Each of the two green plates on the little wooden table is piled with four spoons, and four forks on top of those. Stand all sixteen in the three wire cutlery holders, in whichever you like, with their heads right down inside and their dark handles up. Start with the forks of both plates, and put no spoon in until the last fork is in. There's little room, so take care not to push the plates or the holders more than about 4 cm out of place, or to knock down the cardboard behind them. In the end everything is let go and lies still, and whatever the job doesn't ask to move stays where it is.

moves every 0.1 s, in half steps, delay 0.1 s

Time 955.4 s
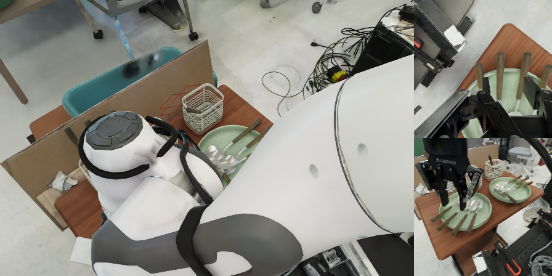C557 R469674292498599484402501520046e560541263

R487530497491500504500
R487528499495500503500
R488526501
R488522501
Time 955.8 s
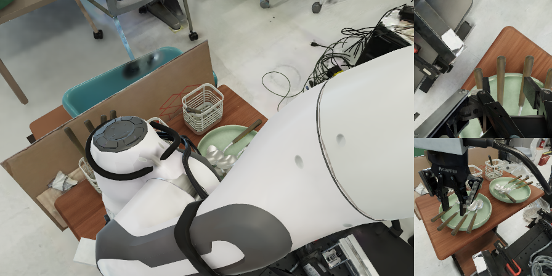C557 R469678291496598481402501522046e559543266

R490522502
R491522504
R491520504
R491516506
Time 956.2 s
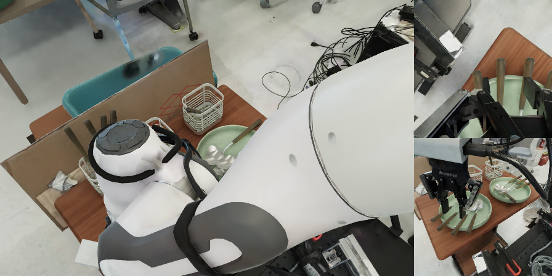C557 R468679290496598480402500522046e558544268

R493514506
R494512508
R494510508
R494510508
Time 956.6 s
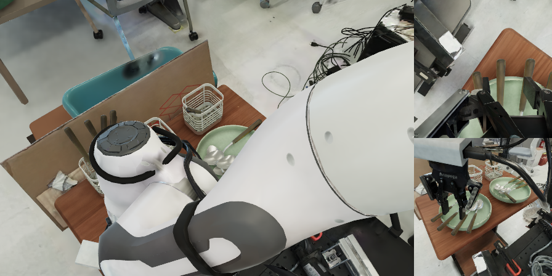C557 R468680290496598480402500522046e558544268

R494510508
R493506506
R493502506
R493498504
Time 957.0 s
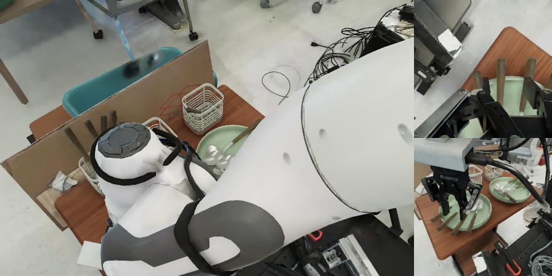C557 R468682291496598480402500521046e557545269

R495496503
R496498501
hold
hold
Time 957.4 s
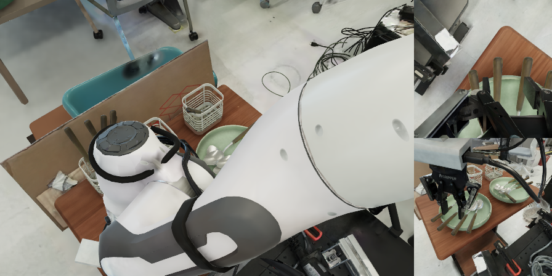C557 R467681291495598480402499521046e557545270

hold
hold
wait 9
R495524487500498500485
R491544478500498500485
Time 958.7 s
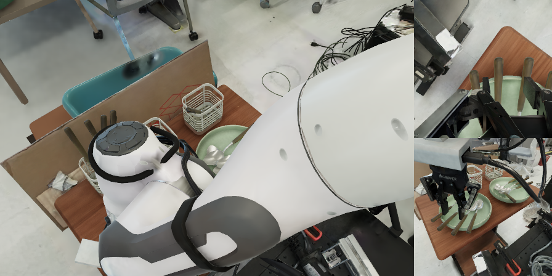C557 R467682291496598480402500521044e557545271

R487554472498498500488
R486560476
R487558489
R489552498
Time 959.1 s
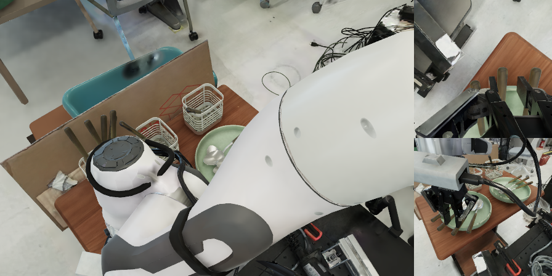C557 R467688287498598479402502520030e554548274

R490540502
R488534503
R488528503
R488526501
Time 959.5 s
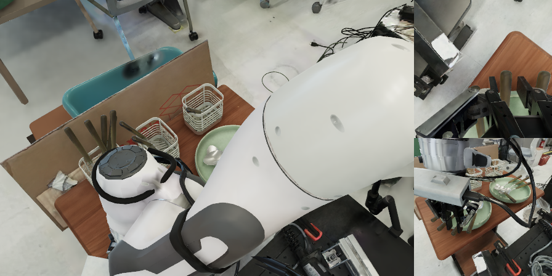C557 R467693287498598478402502520030e552550277

R488522501
R492520500
R498520499
R500518500
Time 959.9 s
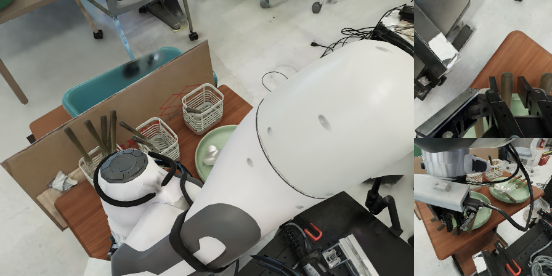C557 R467696287498598478402502520030e551552278

R500514500
R498510500
R498508499
R498506499
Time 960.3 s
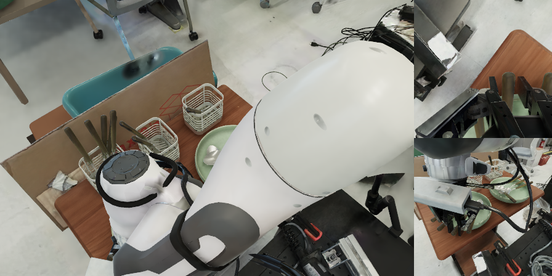C557 R467697287497597478402502520030e550552279

R500506498
R503504497
hold
hold
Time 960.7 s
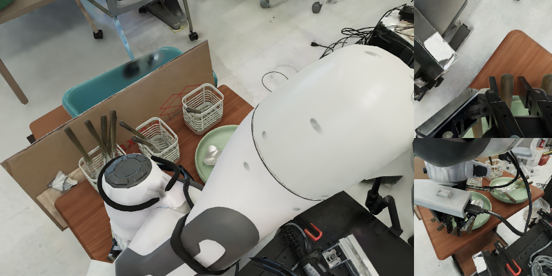C557 R467698287496598479402500520030e550553279

hold
hold
hold
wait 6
R500496500502500500470
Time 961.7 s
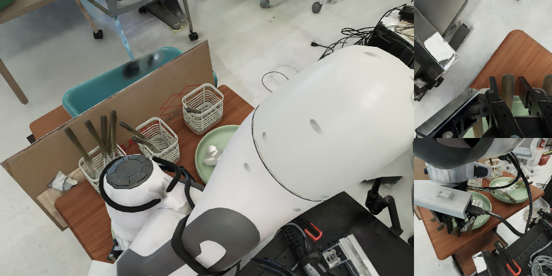C557 R467698287496598479402500520030e550552279

R502498500500500500470
R502498500500500500473
R502500500500500500483
R502498500500500500486
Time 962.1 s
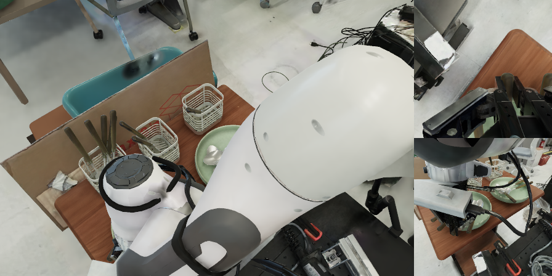C557 R467698287496598480402500520015e550552279

R500498500500500500486
R499476496500500500486
R499454494
R498416490500504500490
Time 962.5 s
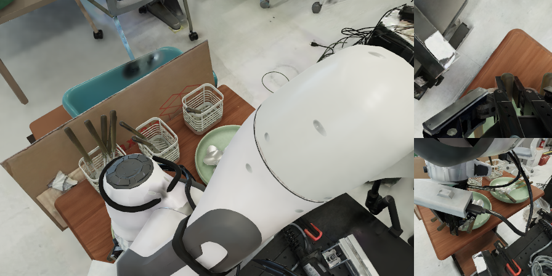C557 R467697288495598480402500520015e551551277

R501384485498506499490
R503356497498516499490
R507342511498524499490
R507342531494530499490
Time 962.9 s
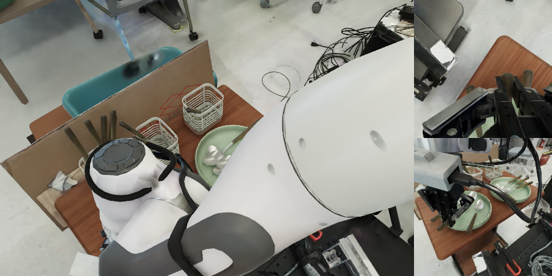C557 R465682287494598480404499526015e556545269

R505346548490534502490
R499360558477534507490
R492374561466532514490
R487386567457528520490
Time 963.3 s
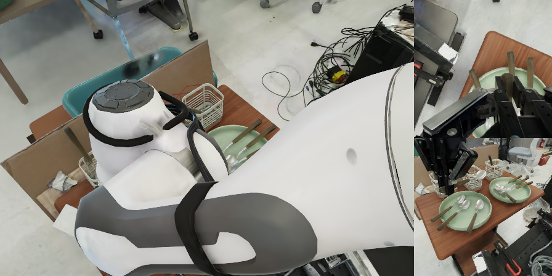C557 R466660294488597478410499544015e564539257

R484394572454524525490
R481398578455522529490
R478400581456522531490
R473404586456522533490
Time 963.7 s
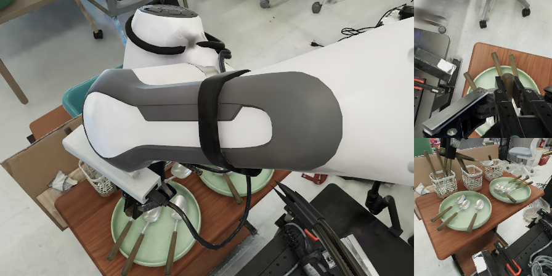C557 R466644304474590464419500559015e567538257

R469408589457522535490
R468422592459520536490
R468434594463520535490
R472450582468514532490
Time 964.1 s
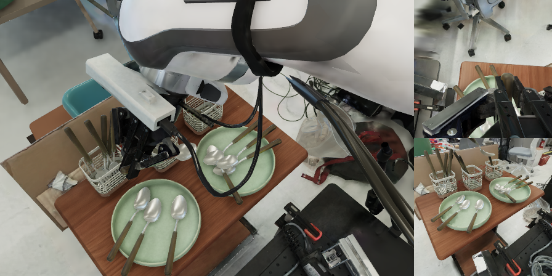C557 R465632316456577455429500570015e569539262

R472460584470510532490
R472464591471506533490
R473466595471506533490
R475476604469502536490
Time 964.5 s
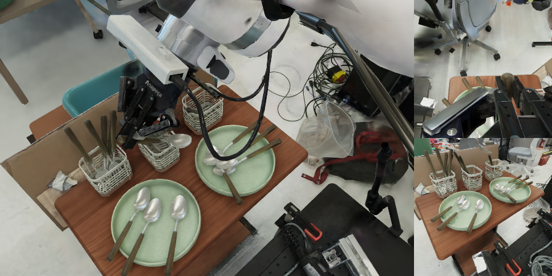C557 R463626327443566451435501576015e570542271

R474484611470498538490
R475490615470496540490e489588638
R475506615470496540490e488602640
R475520606472496539490
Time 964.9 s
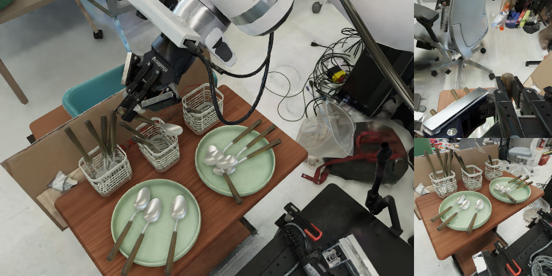C557 R461624340434551445437502578015e570549284

R474528592475496535490
R477524567482496529490
R481524550487496524490
R486522536490496519490
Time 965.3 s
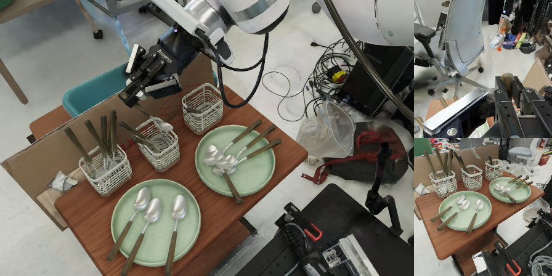C557 R460629350429537440437503577015e569559297

R490520527491496516490
R491518525493498516490
R492516520495498515490
R494516520497498513490
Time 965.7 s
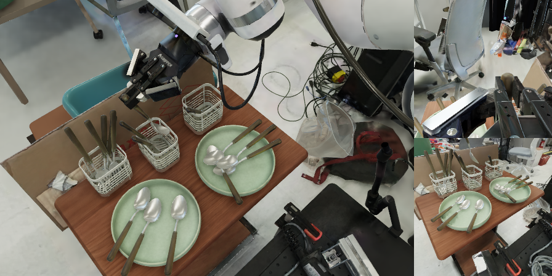C557 R459632352428533439436503577015e569563301

R494516518497498513490
R494512518496500511490
R494512518496500511490
R494512520498500511490
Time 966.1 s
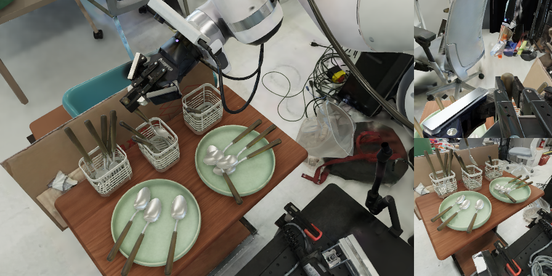C557 R459635352428532438435503576015e568565302

R494508520498500511490
R494506520498500511490
R494504520498500509490
R494502520498500509490
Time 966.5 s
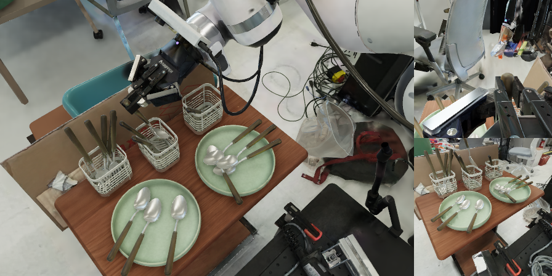C557 R459636352428531438435502576015e568566303

R494502520498500509490
R494502520498500509490
R496504517498500509490
R496502511497500507490
R499500506
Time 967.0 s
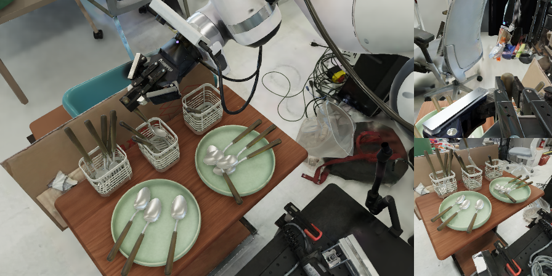C557 R458636354427529438436501576015e568567304

hold
R502496500
R503496497
R503498497
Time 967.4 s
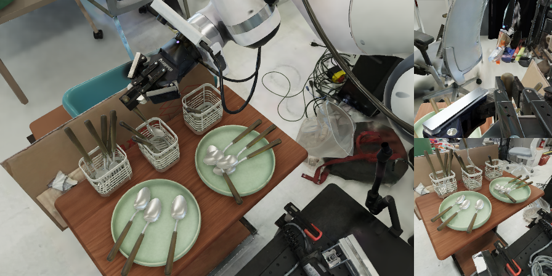C557 R458636354427527438435500576015e568569306

R503498497
R503498497
R503500497
R503500497
R503500497
R503500497
R503498497
R503498495
R503500495
R503502495
R501502496
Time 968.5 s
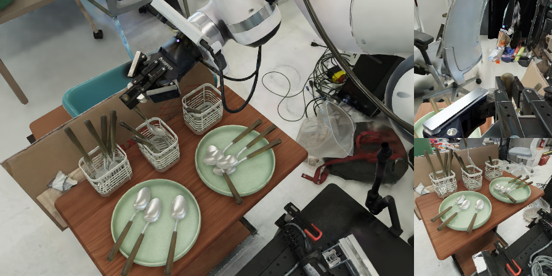C557 R458636355427528438435500576015e568569305

hold
hold
hold
hold
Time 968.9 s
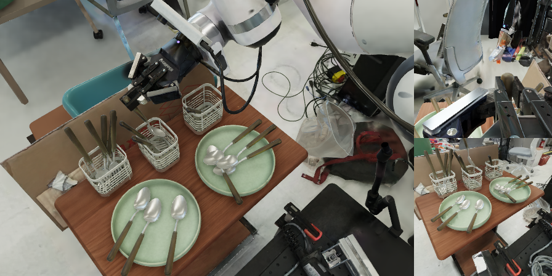C557 R458636354427528438435501576015e568568305

hold
R497530505499500502490
R496560507
R494562508
R496580511
R497586515
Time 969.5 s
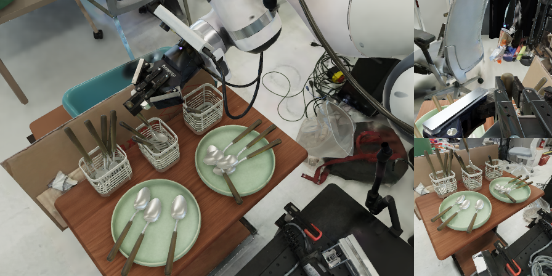C557 R459641354427527437435502576015e568570306

R500588516
R499582515
R497572515
R495562514
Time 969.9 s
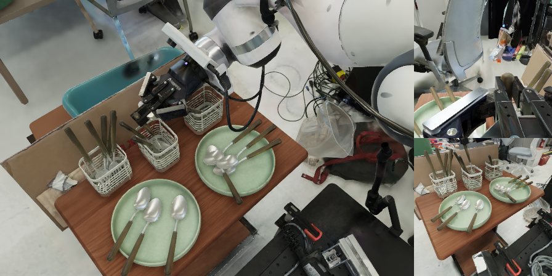C557 R461651354426525438436502577015e568574309

R493548514
R491542514
R489538515
R487538513
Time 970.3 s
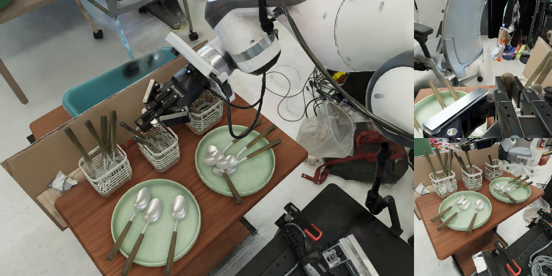C557 R462656354426525438436502577015e568577311

R487536513
R488536511
R492538508
R492536508
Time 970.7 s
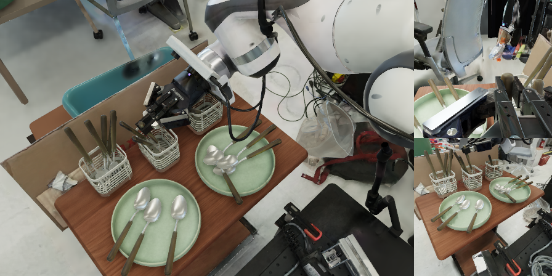C557 R462658354426525438436502577015e568578311

R492532508
R492526508
R490524509
R490522509
